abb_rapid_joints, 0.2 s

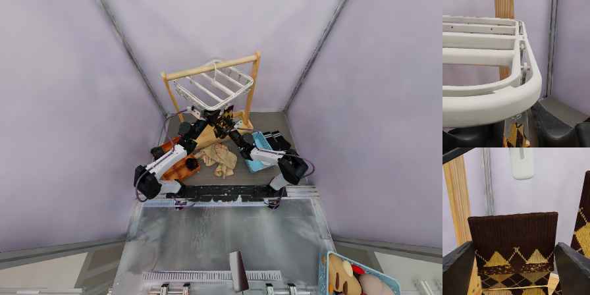R joints 45 87 48 62 3 -2, 337 26 348, 68 62 39, 68 -74 0, 66. L joints -34 73 58 39 8 -4, 338 39 445, 66 -63 41, -69 -72 0, 17. Camera -188 4 950, 50 2 -86, -1 -100 -3
T_ROB_R: MoveAbsJ [45.2,86.6,47.5,62.1,2.8,-1.5], vmax, fine, tool0;
T_ROB_R: g_MoveTo 66.1;
T_ROB_L: MoveAbsJ [-34.4,72.7,57.7,39.2,8.5,-3.6], vmax, fine, tool0;
T_ROB_L: g_MoveTo 17.2;

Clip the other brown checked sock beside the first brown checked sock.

T_ROB_R: MoveAbsJ [44.3,87.1,49.0,64.3,1.2,-1.8], vmax, fine, tool0;
T_ROB_R: g_MoveTo 60.3;
T_ROB_L: MoveAbsJ [-34.3,72.8,57.6,39.5,8.8,-3.9], vmax, fine, tool0;
T_ROB_L: g_MoveTo 12.4;
